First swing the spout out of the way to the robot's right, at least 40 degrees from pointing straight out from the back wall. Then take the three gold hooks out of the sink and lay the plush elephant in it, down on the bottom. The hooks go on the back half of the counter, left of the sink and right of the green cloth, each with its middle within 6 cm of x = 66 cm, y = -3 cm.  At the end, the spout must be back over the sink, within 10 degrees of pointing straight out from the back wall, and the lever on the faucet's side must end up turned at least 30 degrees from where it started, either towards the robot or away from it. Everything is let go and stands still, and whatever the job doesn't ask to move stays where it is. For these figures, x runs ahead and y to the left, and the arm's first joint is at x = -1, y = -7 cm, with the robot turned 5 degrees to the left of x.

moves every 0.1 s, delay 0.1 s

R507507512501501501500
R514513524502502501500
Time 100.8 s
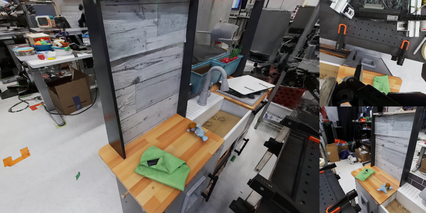C534 R578498304509599489452495412089e657401233

R527525545504505502500
R537535561505506503500
R543542570505506504500
R544545573505506504500
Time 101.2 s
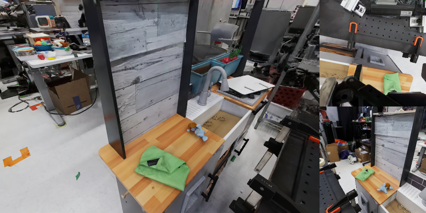C534 R584503316507599492448497415089e655400235

R539547574505506504500
R533549576506507504500
R524552578506507504500
R517553581506507504500
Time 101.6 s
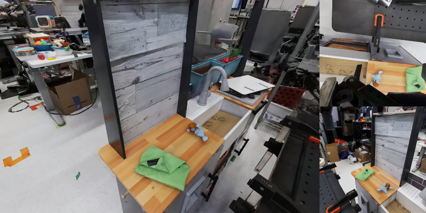C534 R595516337500600497441498419089e647397246

R507555583506507504495
R499557585505507505495
R490559585505507505493
R484560585505506504500
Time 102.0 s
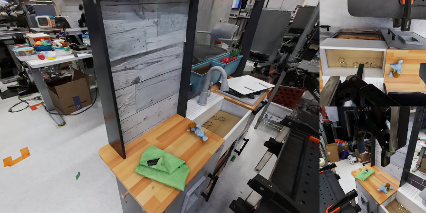C534 R597530358493600504434498425084e633397265

R479561585506506504494
R476562584506506504500
R473561581506506505494
R474561580506506505500
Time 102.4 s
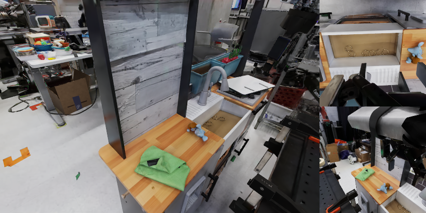C534 R591546380488599509429498430077e617406287

R476555571505505505500
R477550564504503504500
R476544554503502503500
R474540549503501502500
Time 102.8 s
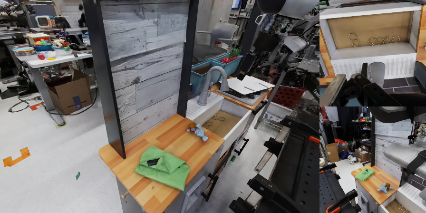C534 R585562397486598513425498434074e608420304

R477533539502501502500
R480527531
R487517521
R492509514
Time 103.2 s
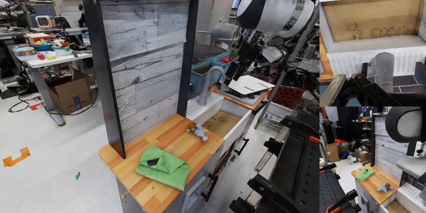C534 R579571407485598515426499433074e604431312

R496503509
R497499505
R498499503
R498499501
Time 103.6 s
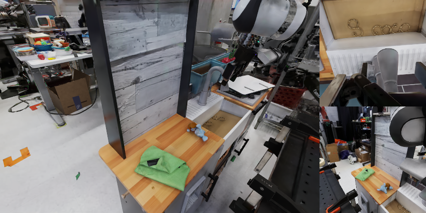C534 R577573410485598515425499433074e603434314

hold
hold
hold
hold
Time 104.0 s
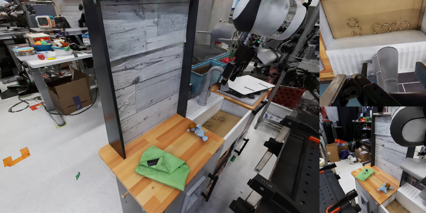C534 R577572410484597515424498434074e604434314

hold
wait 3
R504500508501493499482
R507500516502487498482
R513500525503479497485
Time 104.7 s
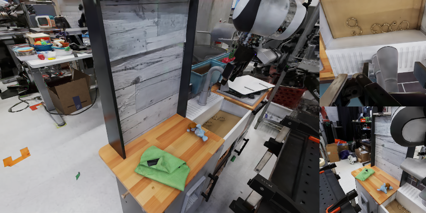C534 R577572411484597516425498433065e604434315

R519501530504473495500
R520502534505469494500
R519503536506467494500
R514504538506466494500
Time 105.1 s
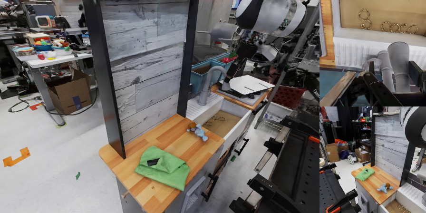C534 R582571418483597515443503418055e608437318

R509504540506466494500
R504505541506465494500
R500505542506465494500
R495505542506466494500
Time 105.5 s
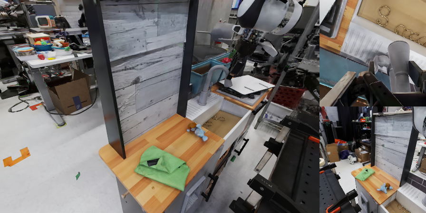C534 R585571428483597515472510405055e613443323

R492506541506467494500
R491506535505472495500
R491506529504477496500
R494506520503484497500
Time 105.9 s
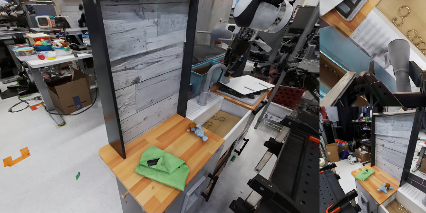C534 R583571438483597515500515401055e615451327

R496505513502490497500
R498505507502493498500
R499504504501495498500
R500503502501496498500
